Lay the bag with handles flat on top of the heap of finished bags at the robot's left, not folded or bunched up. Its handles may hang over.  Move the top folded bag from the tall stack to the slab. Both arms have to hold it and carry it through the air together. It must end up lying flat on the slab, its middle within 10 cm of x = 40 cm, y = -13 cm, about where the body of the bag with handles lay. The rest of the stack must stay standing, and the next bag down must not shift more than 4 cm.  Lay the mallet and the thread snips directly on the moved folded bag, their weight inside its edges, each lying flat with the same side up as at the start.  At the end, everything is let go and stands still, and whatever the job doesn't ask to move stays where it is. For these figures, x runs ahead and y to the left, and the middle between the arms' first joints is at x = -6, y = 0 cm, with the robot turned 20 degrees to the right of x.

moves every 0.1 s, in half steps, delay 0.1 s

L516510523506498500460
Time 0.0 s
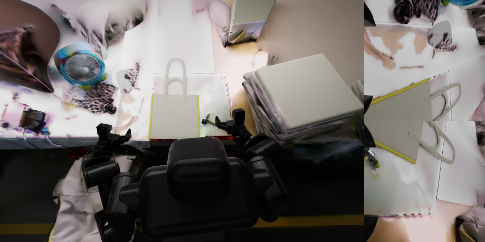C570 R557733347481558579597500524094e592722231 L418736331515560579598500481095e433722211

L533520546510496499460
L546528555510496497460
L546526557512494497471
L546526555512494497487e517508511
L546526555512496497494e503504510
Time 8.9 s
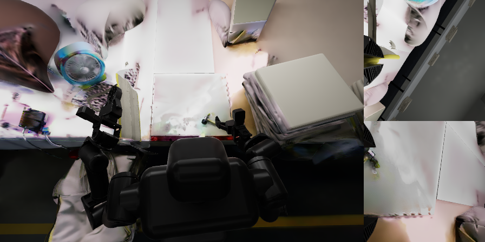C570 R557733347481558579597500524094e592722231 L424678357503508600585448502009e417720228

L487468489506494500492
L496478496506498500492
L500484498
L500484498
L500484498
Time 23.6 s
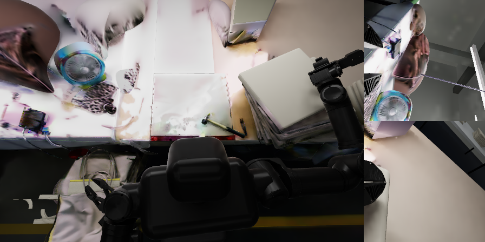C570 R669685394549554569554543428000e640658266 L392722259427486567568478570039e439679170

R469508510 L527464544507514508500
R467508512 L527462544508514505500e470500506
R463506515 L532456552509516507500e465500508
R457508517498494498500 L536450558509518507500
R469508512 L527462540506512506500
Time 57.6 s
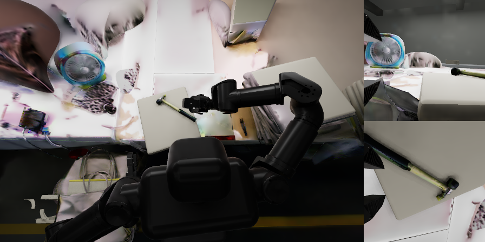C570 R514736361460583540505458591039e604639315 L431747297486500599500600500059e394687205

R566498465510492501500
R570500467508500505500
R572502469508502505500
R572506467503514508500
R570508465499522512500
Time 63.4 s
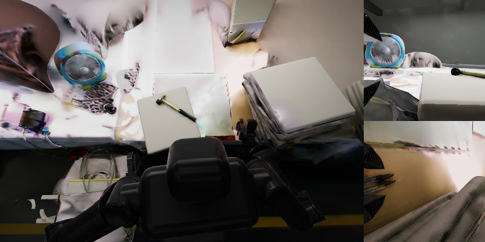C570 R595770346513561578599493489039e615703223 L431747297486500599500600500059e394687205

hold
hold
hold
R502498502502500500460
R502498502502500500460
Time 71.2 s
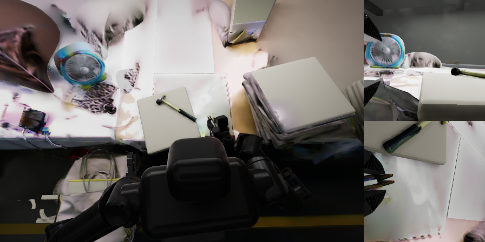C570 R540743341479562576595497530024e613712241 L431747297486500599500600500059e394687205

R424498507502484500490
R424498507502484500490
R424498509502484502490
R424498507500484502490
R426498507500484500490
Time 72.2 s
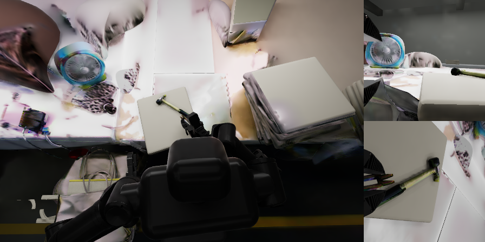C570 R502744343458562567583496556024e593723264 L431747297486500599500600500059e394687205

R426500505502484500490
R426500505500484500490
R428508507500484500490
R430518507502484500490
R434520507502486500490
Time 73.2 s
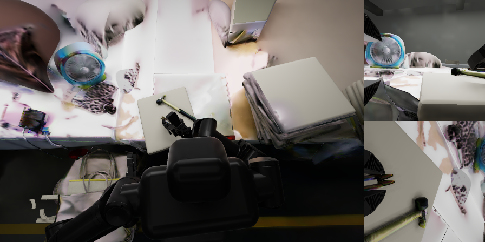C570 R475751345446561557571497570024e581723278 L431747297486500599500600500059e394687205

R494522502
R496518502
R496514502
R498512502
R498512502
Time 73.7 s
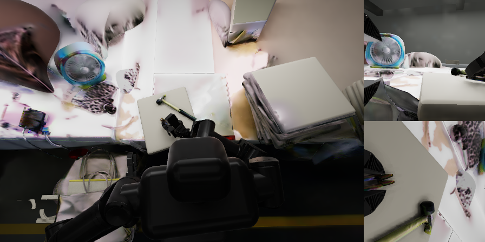C570 R474757345445561557570497571024e582723279 L431747297486500599500600500059e394687205

R500512502
R500512500
R500508500
Re507496508
Re507496508
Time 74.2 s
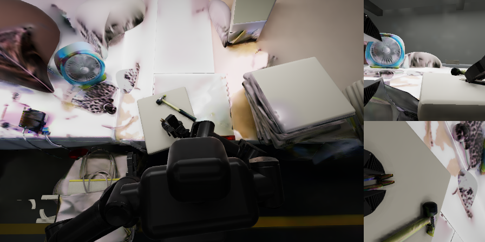C570 R474759345445561557570497571024e582723279 L431747297486500599500600500059e394687205

hold
hold
hold
R504490500502498500519
R506480498500498500519
R513436487500500500517
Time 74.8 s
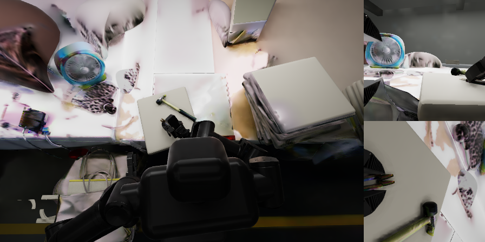C570 R474759344445561557570496571025e583722280 L431747297486500599500600500059e394687205

R523396480502502500508
R515404485
R511434491
R506470496
R500488500
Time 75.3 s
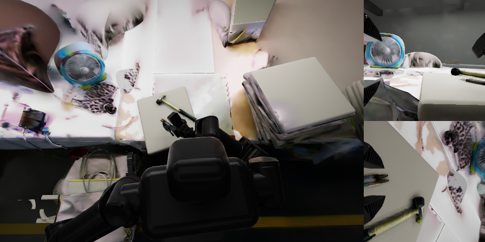C570 R479741341446561557570496571041e582722280 L431747297486500599500600500059e394687205

hold
hold
hold
hold
hold
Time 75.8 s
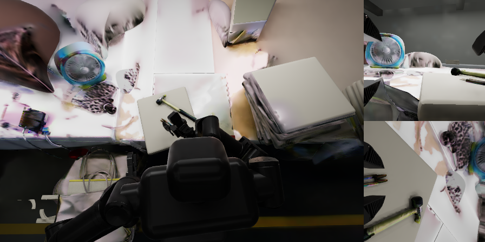C570 R479741340446561557570496571041e582722280 L431747297486500599500600500059e394687205

hold
hold
hold
hold
hold
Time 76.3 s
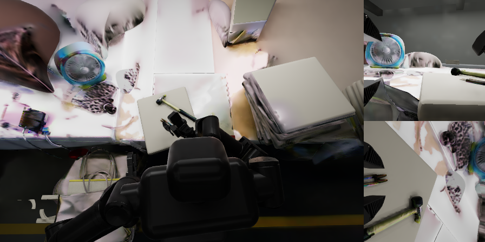C570 R479740341445561557570496571041e582722280 L431747297486500599500600500059e394687205

hold
hold
hold
hold
hold
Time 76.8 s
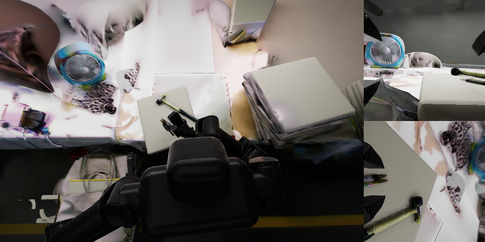C570 R479740341445561557570496571041e582722280 L431747297486500599500600500059e394687205

done
